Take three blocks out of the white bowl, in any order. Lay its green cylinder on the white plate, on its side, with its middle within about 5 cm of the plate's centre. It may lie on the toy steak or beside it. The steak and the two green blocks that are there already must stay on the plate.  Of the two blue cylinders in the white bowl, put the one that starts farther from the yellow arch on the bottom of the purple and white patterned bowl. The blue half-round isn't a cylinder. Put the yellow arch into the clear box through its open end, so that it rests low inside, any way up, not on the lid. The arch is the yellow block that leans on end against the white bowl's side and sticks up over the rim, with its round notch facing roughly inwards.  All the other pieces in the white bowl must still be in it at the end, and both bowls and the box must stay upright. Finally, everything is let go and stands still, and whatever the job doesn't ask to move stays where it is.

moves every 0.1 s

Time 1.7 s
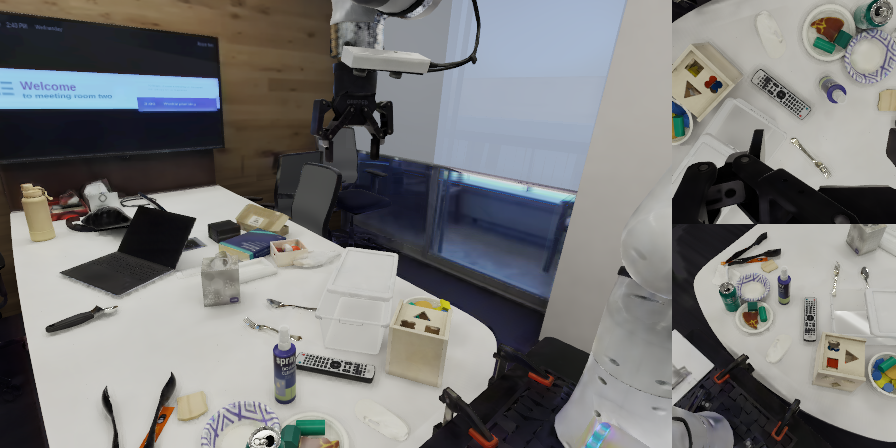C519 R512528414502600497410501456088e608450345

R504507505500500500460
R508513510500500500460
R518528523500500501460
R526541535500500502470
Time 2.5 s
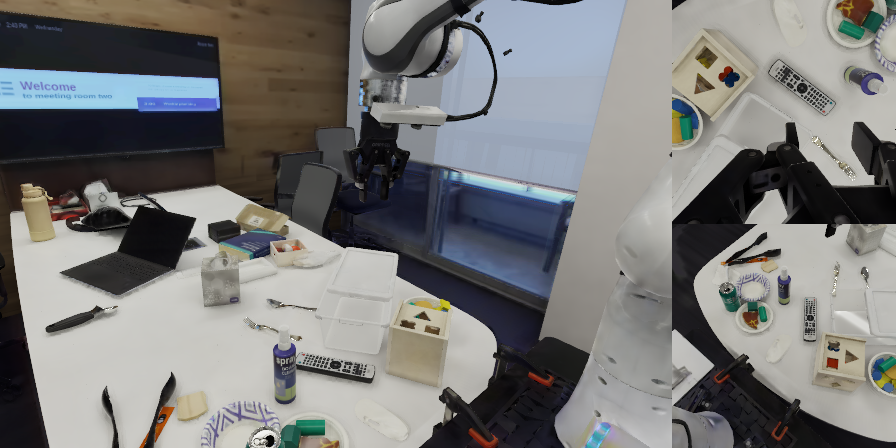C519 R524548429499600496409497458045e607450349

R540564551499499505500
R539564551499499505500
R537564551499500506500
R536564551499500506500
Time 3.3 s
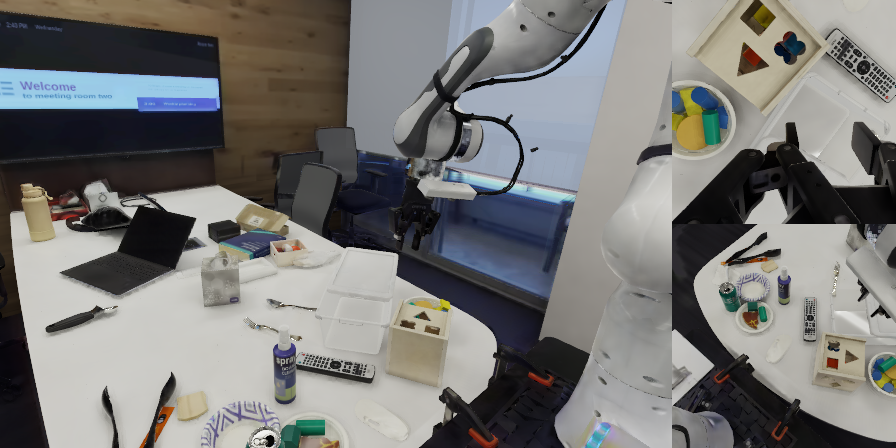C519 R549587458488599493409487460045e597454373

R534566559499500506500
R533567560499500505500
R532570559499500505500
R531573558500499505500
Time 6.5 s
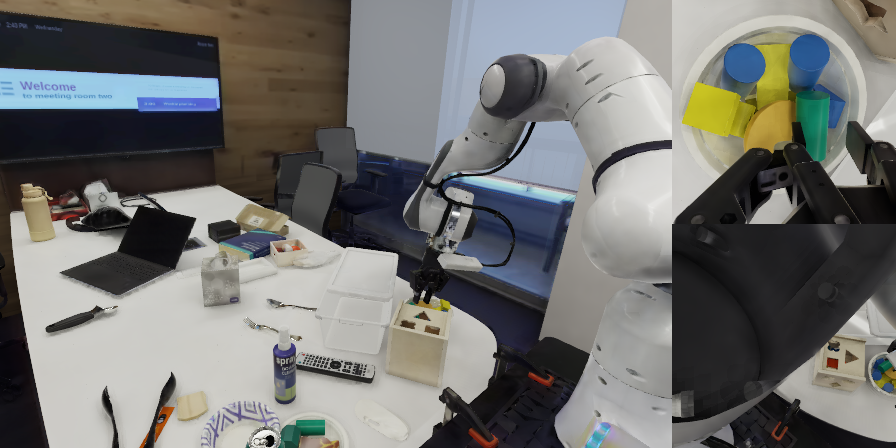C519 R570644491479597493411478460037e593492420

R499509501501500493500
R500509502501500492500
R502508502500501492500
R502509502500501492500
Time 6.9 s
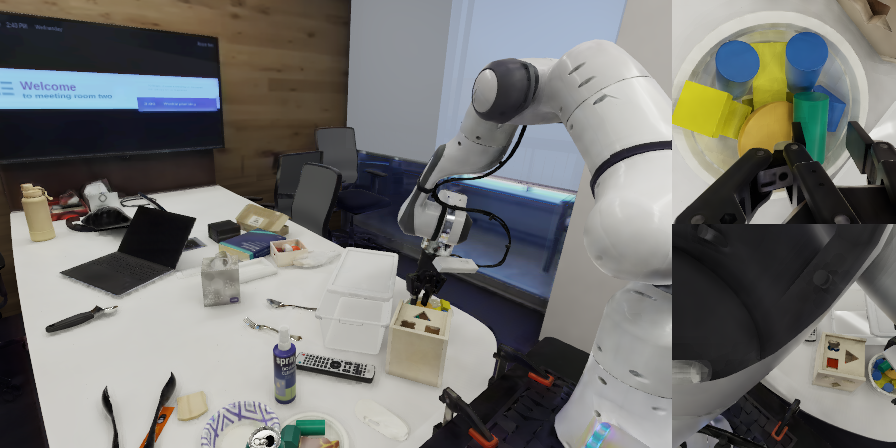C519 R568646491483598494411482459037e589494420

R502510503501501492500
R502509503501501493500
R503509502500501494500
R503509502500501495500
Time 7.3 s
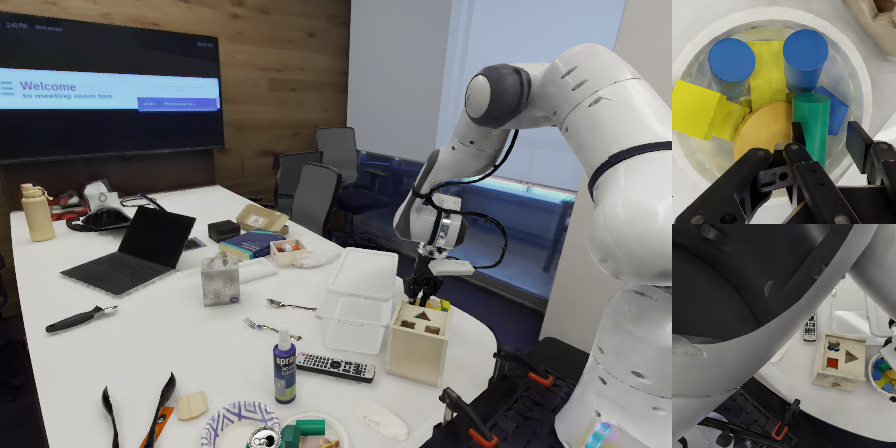C519 R567648491486599494410485459037e587496420

R504508502500501495500
R505509502500501496500
R504510502500501496500
R504509502500501496500
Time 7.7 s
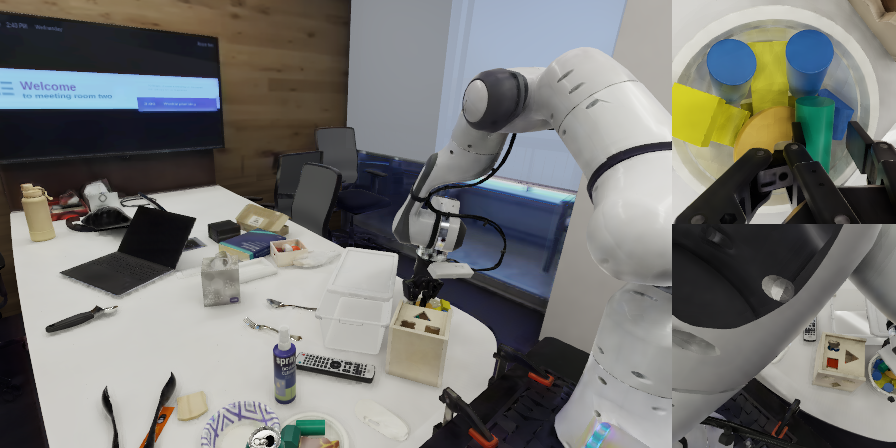C519 R568650491487599494410485459037e586497420

R503509502500501496500
R502509502500501496500
R502509501500501496500
R502509501500501497500
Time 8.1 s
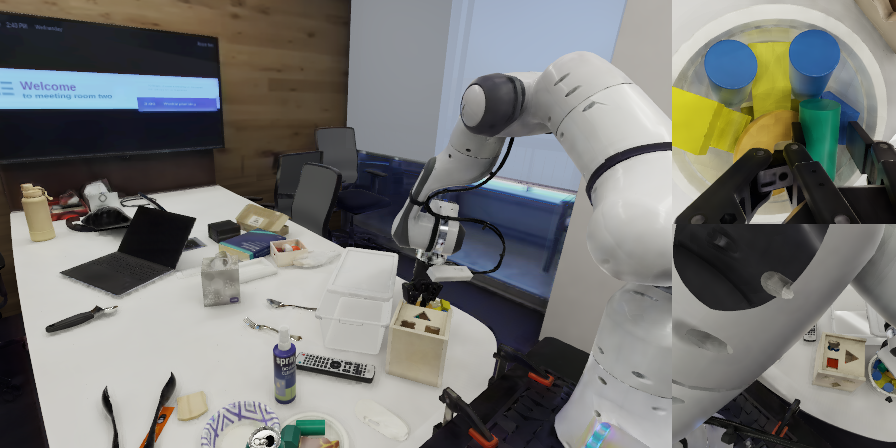C519 R568653491487599495410486459037e586499421

R502506501500501497500
R502504502500501497500
R502502502
R502502501500501497500
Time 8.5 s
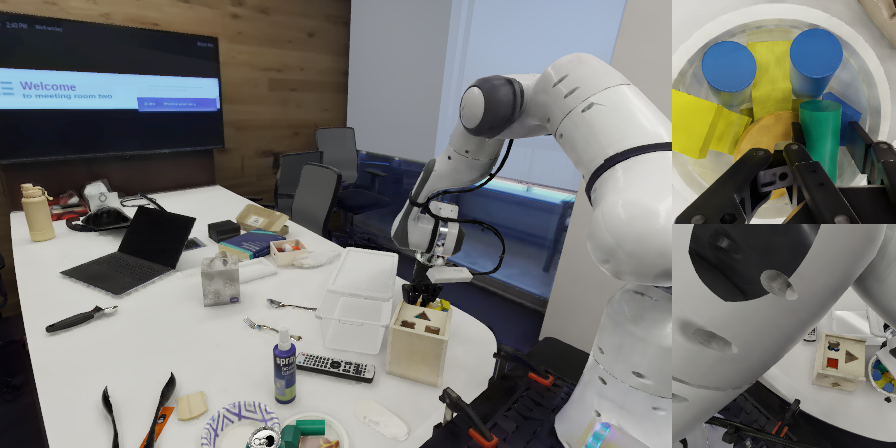C519 R568654491487599495410486459037e585500421

R502502501500501497500
R502502501500501497500
R502502501
R503502501
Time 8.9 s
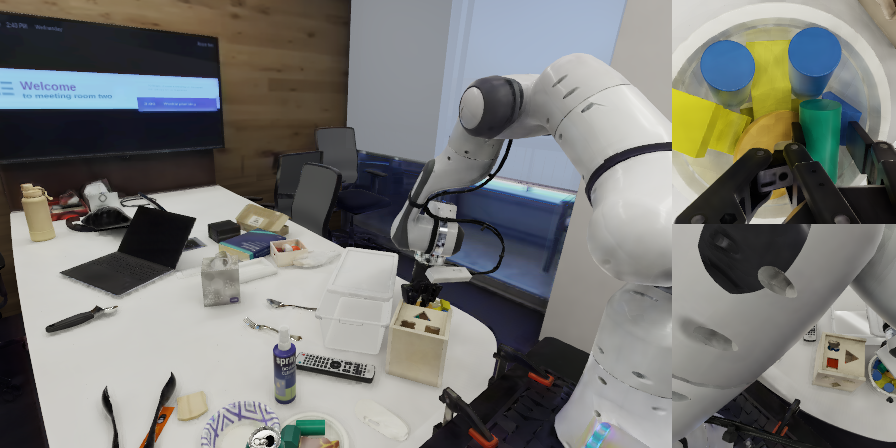C519 R568654491489599495409488460037e585500421

R503502501
R502502500
R502502500
R502502500
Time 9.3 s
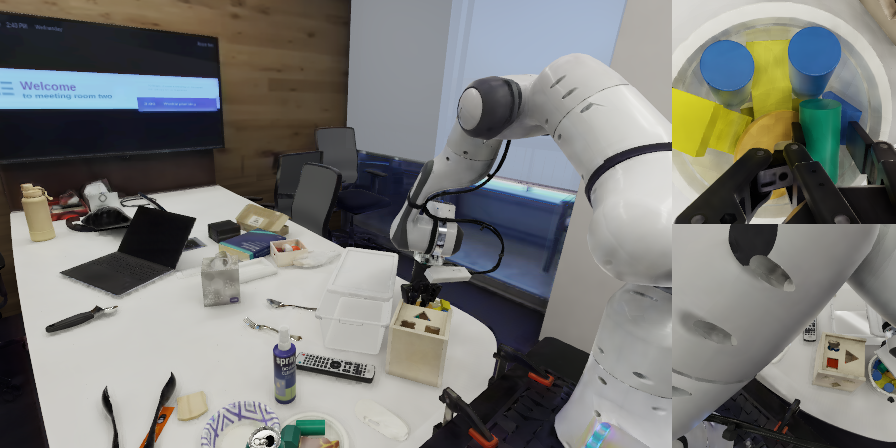C519 R568654492490599495409489460037e584500421

R502501500
R502501500
R502501500500500500463
R502501500500500500463
R502501500500500500466
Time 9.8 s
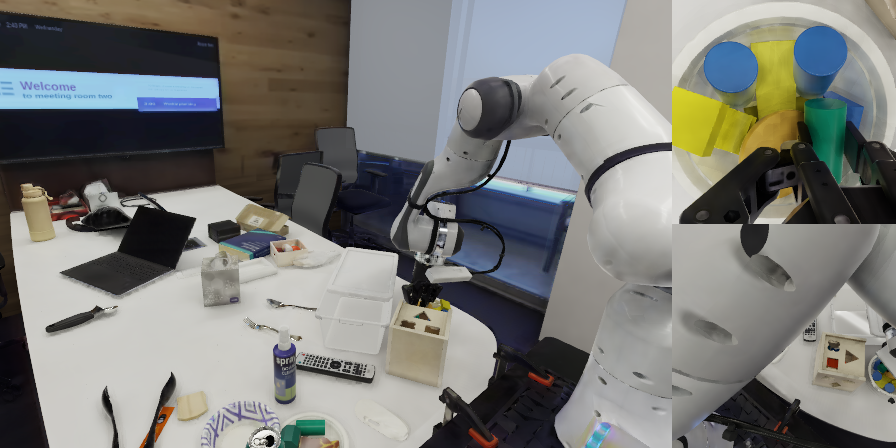C519 R568654492490599495409489460029e584500421

R499500499499500500472
R499500499499500501472
R499500499499500501472
R499492499
R499484499
R497466496499501500490
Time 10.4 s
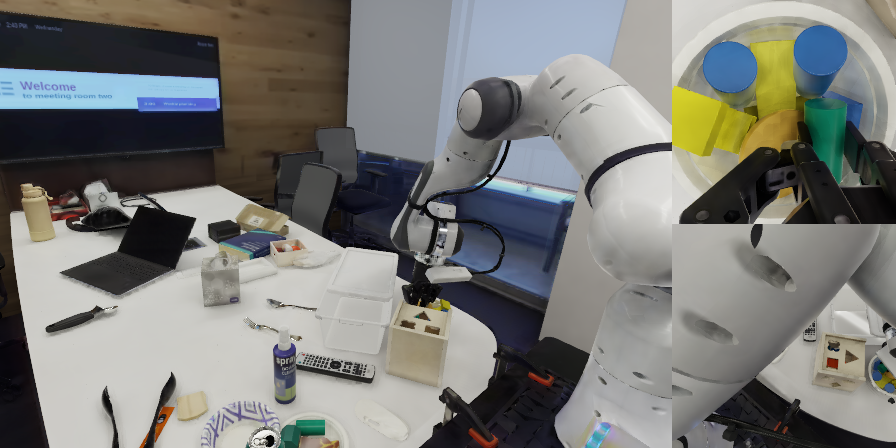C519 R568654492490599495409489460029e584500421

R495448493499503500490
R491425485499506500490
R487407475498508500490
R481401459497511500490
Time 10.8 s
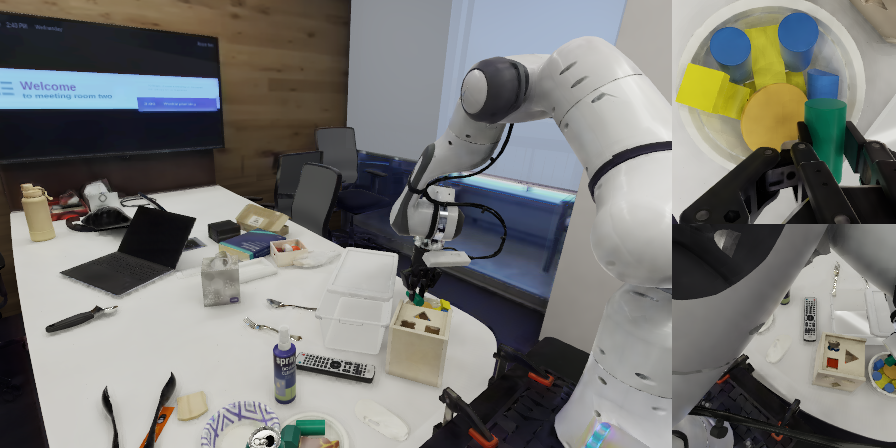C519 R566639494491600498407491465029e583490415

R477402446497513500490
R469419428496515500490
R464436416496516500490
R461460407496518499490
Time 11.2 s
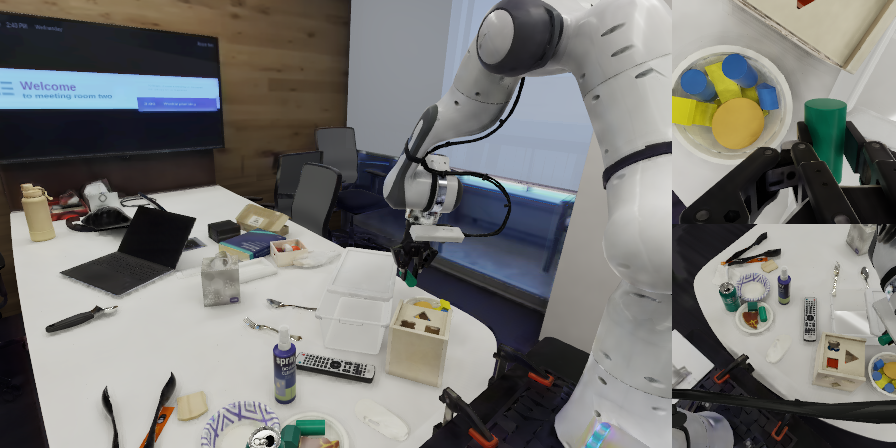C519 R556619480492600497402492480029e581474400

R460478404497519499490
R461493407498520498490
R463503410499520498490
R464507414500521499490
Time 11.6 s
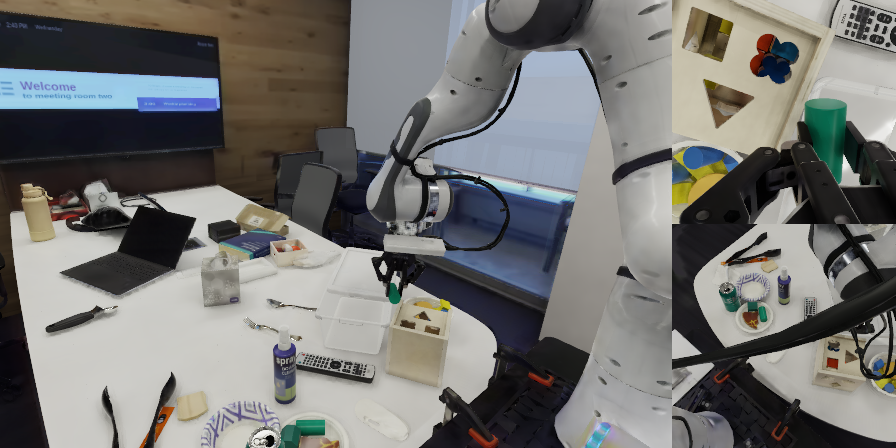C519 R542620455495600496400495500029e576467388

R464508417500521499490
R462508418500522500490
R460507418499522500490
R459508419499522500490
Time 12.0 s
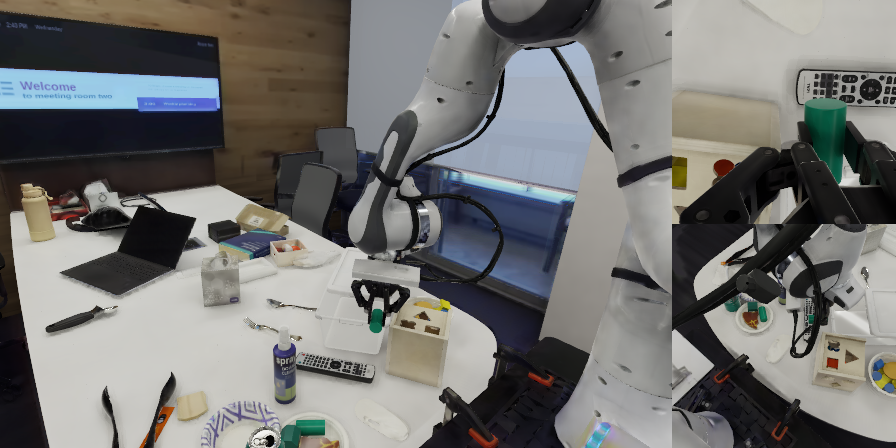C519 R529625432497600497402497521029e568467380

R459510421499522500490
R460513423500521500490
R461516424500520499490
R462521426500519499490
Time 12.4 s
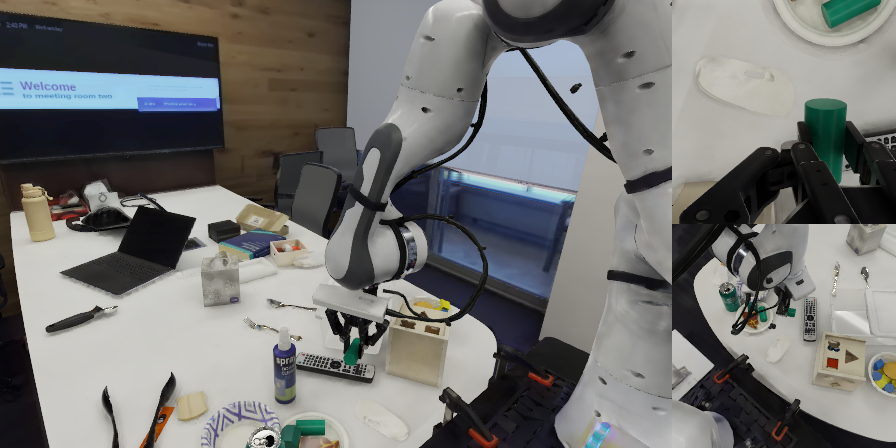C519 R515630409498600498408499540029e560469369

R462524427499518499490
R462530432499516499490
R462535437499515500490
R468539450500512500490
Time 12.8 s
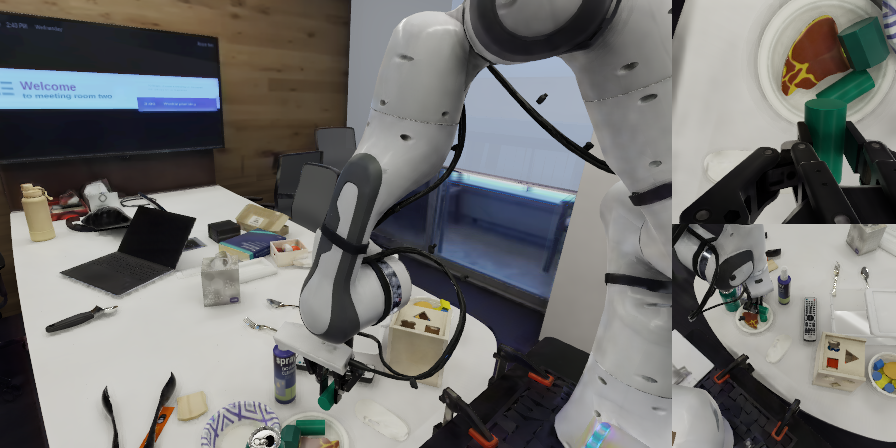C519 R504638388499600498415500553029e550475360

R474541460500510500490
R484536476500507500490
R490529487499505500490
R495517495499504501490
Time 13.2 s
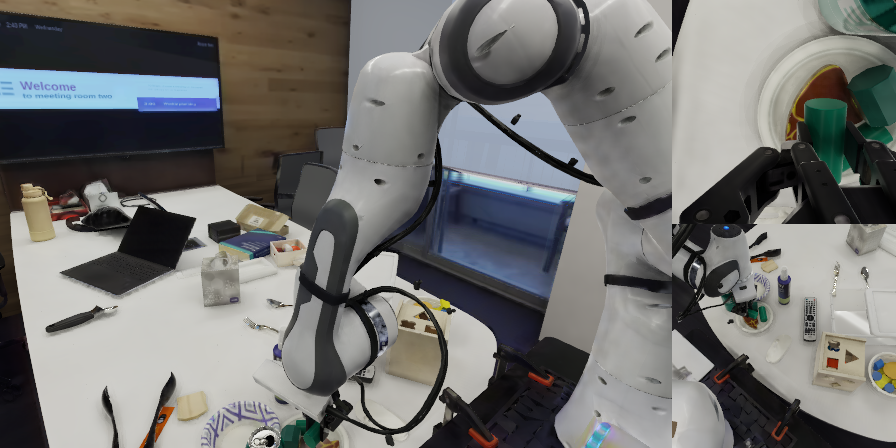C519 R499650380500600499418501557029e542485356

R496506498499503501490
R497498498499503502490
R497494496498502502490
R498493496498502502490
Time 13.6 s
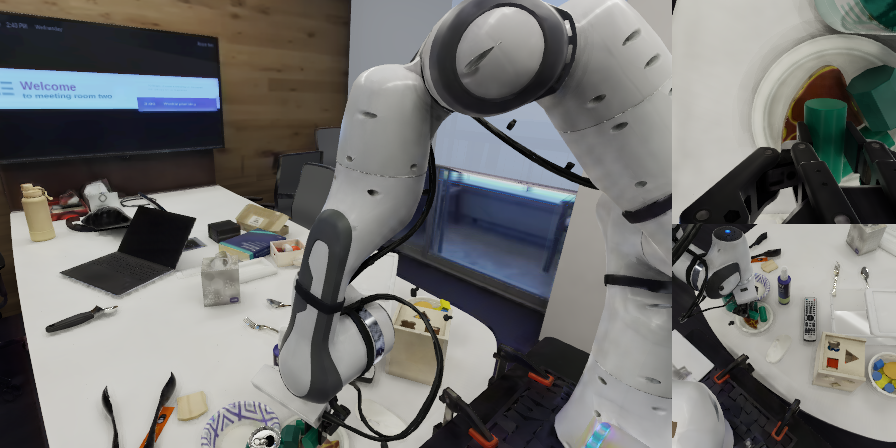C519 R498652380500600499419500558029e540487356

R499494495498502501490
R500494496
R500494497
R500494497
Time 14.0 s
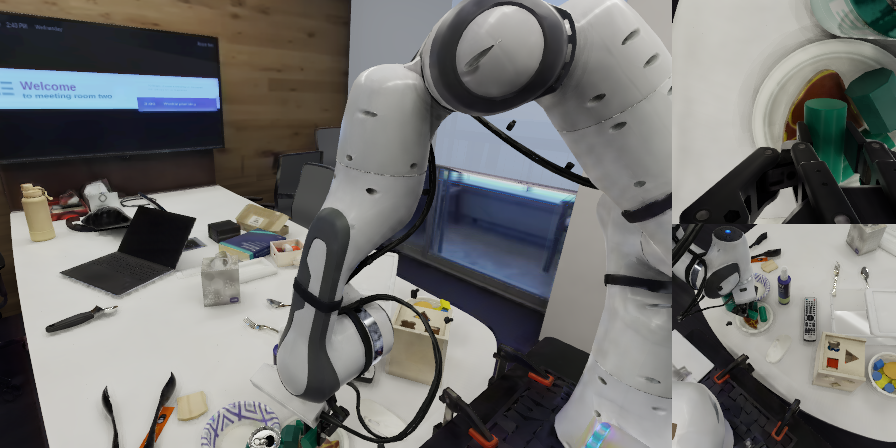C519 R498652380499600498420500560029e540487357

R501494498
R503495499
R504497499
R505499499
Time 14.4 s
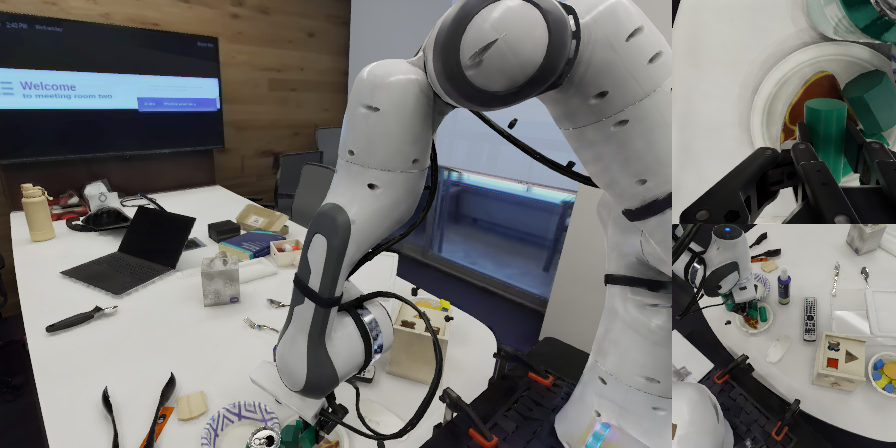C519 R497650380498600498420500559029e541486357

R504500499
R502500499
hold
hold
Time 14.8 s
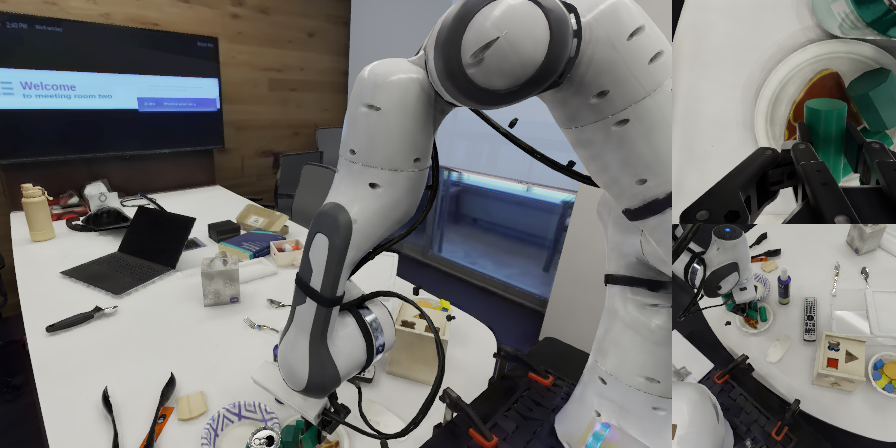C519 R498650380499600498419500559029e541486357

hold
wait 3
R499507501
R497512502
R497516502
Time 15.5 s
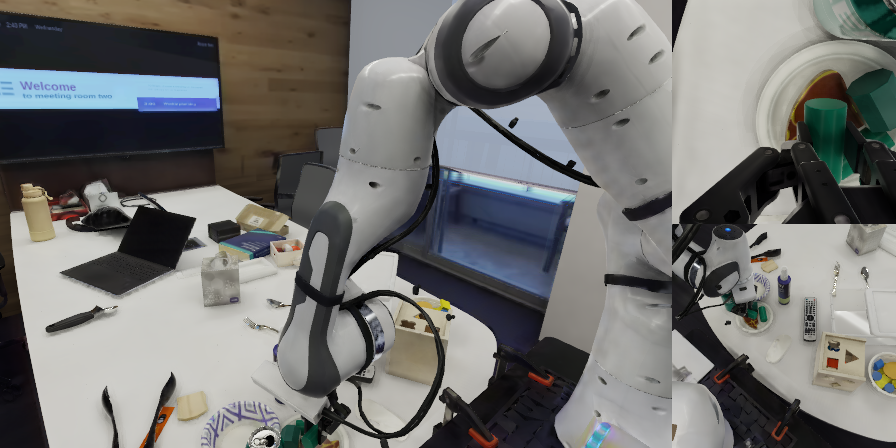C519 R498650379499600497419501559029e541486357

R496520502
R496523502
R495523502
R495523503
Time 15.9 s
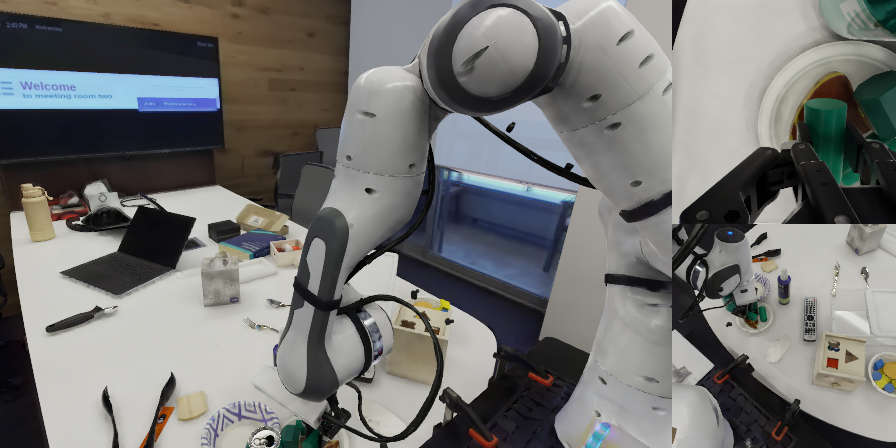C519 R499653379500600496419502559029e540488358

R494522503
R494518504
R494515504502500502490
R494513504502500502490
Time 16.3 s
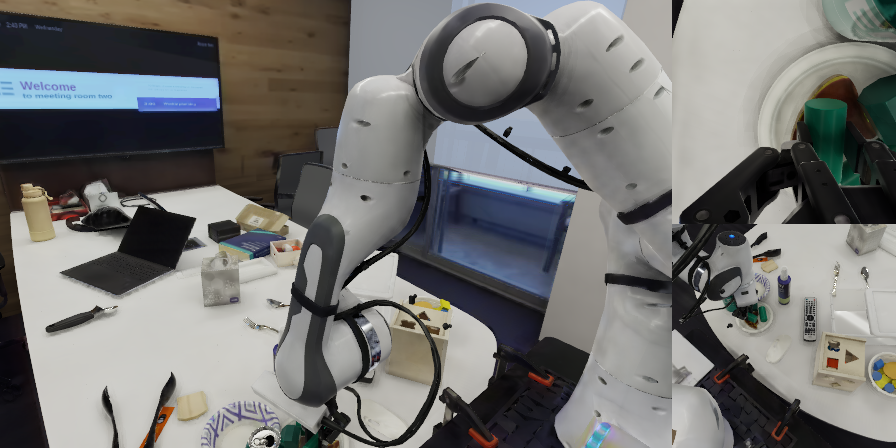C519 R499655379500600495419503559029e539490359

R494511504503500502490
R495511505503500502490
R495511504503500502490
R496510503
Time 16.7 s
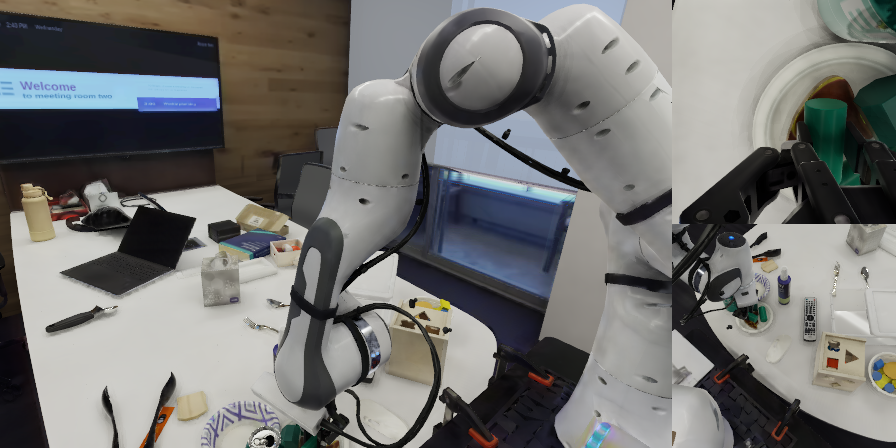C519 R498657379499600496419501559029e538491359

R498508502
R498504502
R498501501
hold
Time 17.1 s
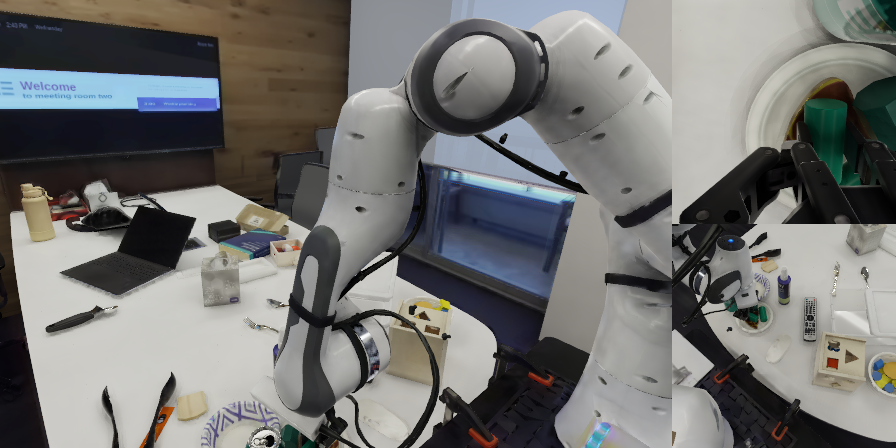C519 R497658380498600498419500559029e537493359

hold
hold
hold
R501500500500500500517
R501499500500500500517
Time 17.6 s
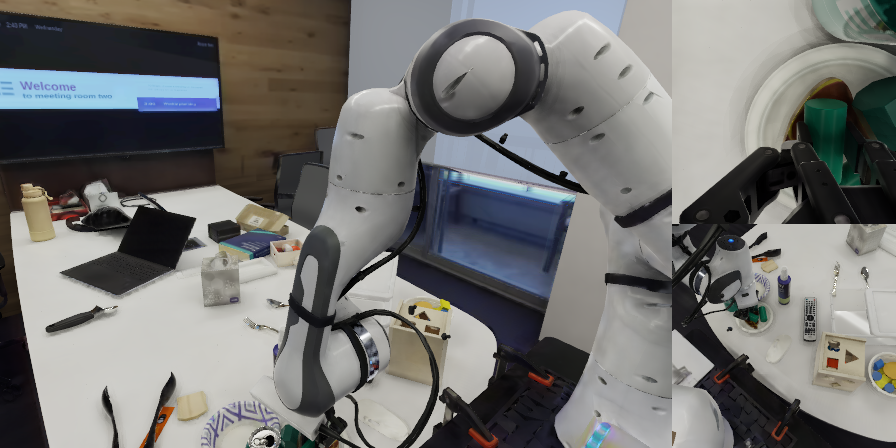C519 R497658380498600498419500559029e537493360

R501499500500500500517
R501499500500500500510
R501490500
R500481500
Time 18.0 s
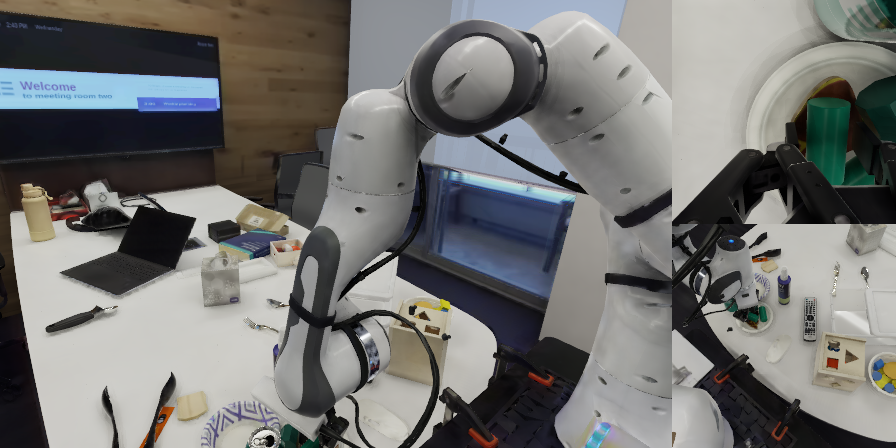C519 R497658380499600498419500559045e537493360

R509470511500499500500
R519459521500498501500
R535450537501496501500
R548445548500494501500
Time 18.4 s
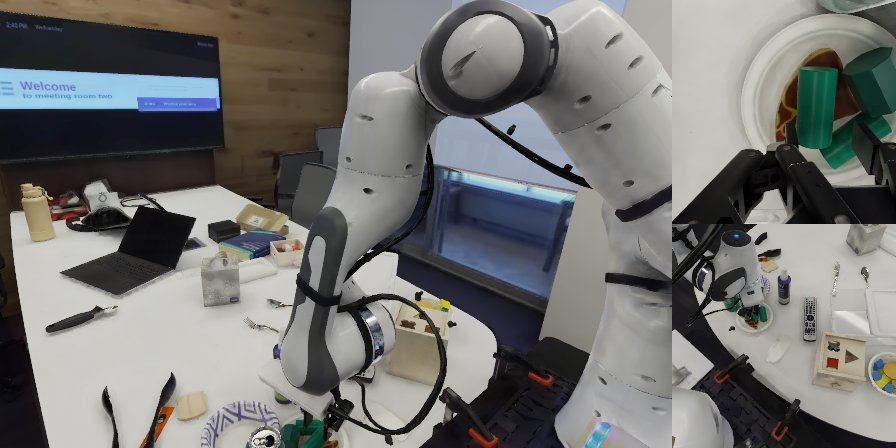C519 R500652387497600499418498557045e542487363

R556444557501492502500
R560445559501491503500
R561448558502489504500
R560450554502487504500
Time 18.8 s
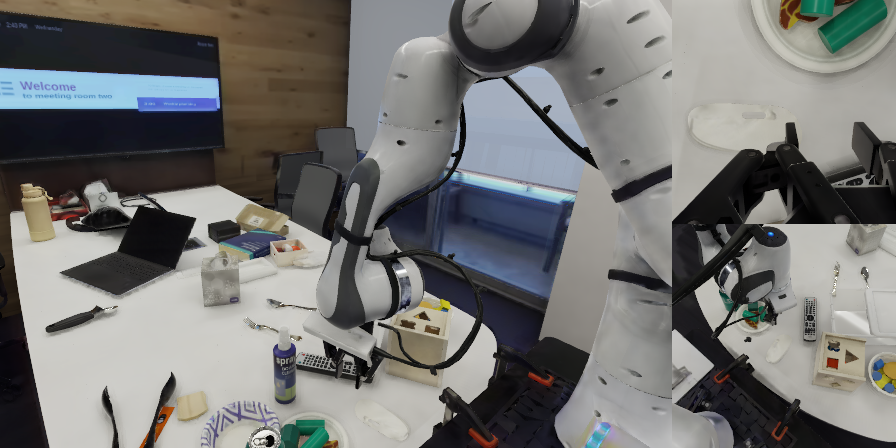C519 R516639407494600500414495550045e555476375

R558452552503486504500
R557453551503486505500
R555454550503485505500
R555454551503485505500
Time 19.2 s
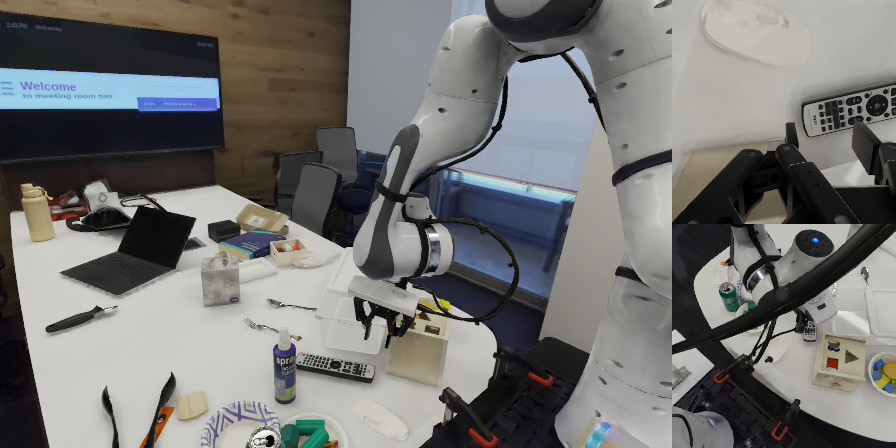C519 R532629427489599503408489538045e572467384

R556455551503484505500
R555456549502484505500
R554457549502484505500
R553457549502483505500
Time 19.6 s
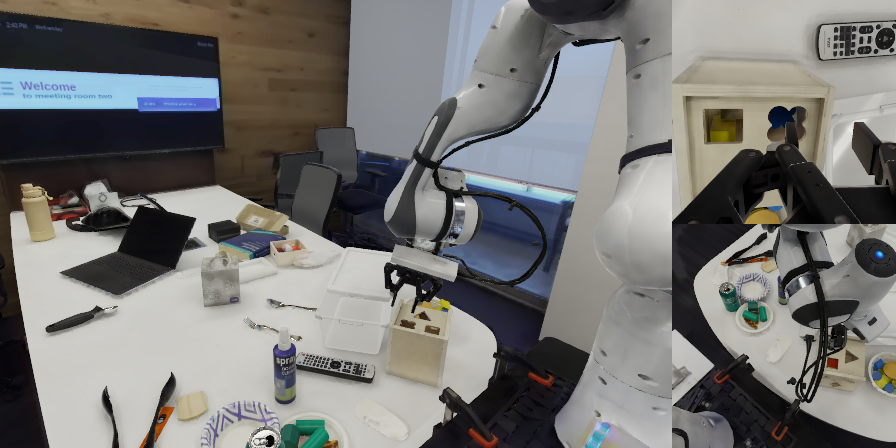C519 R549618446483598505405482524045e589462387

R551460550502484505500
R549462552502484505500
R548475554501485505500
R547488556501486505500
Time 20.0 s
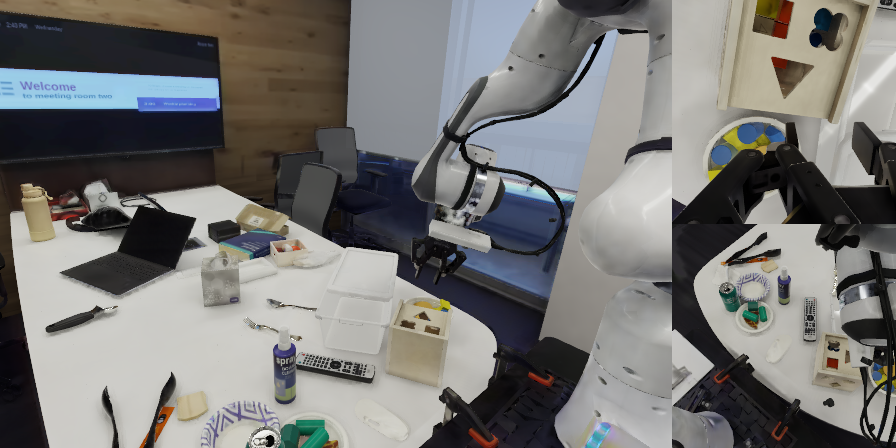C519 R566608464478597506403477509045e600460388

R542516551501487504500
R537542547500488504500
R525568535499489504500
R515583526498490504500
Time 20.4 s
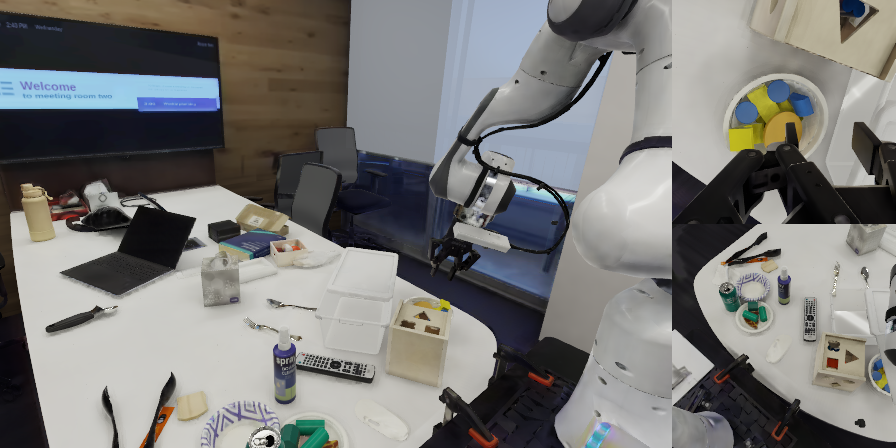C519 R578617477474596505404474497045e606467399

R505582519499492503500
R500575516501494503500
R496556512501497502500
R494539511
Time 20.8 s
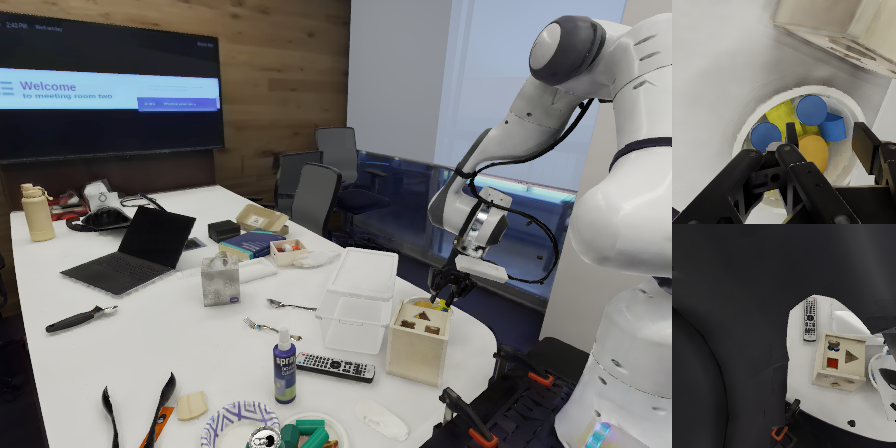C519 R580638479471596503405471491045e610482414

R495520509
R496508508
R497501506
R498499504
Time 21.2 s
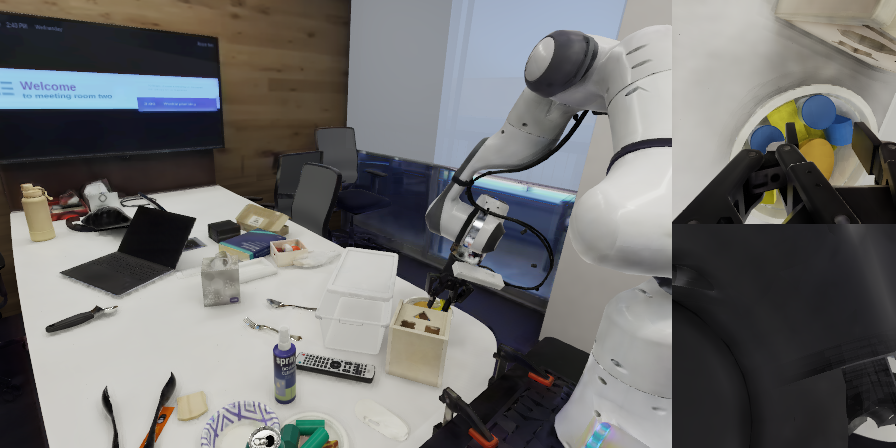C519 R579642481470595503405470491045e611486417

R499499502
hold
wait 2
R499503500500499499492
R498506500500499499492
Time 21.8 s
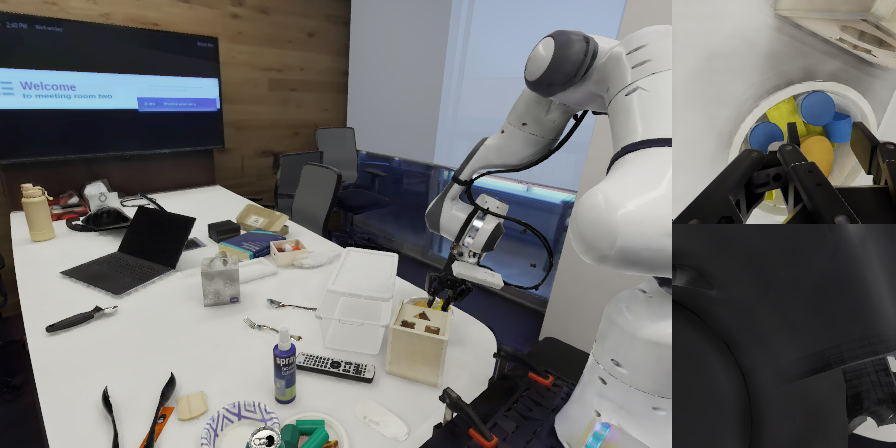C519 R579642481470595503405471491040e611486418

R498507500500500499494
R498509501
R497511501
R497510502
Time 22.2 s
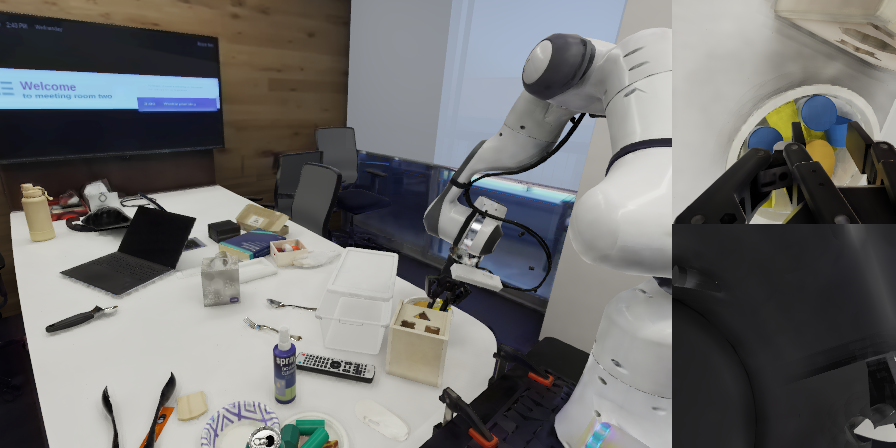C519 R578644481471596503405471491037e611487418

R497510502
R497510502
R497509502
R497510502
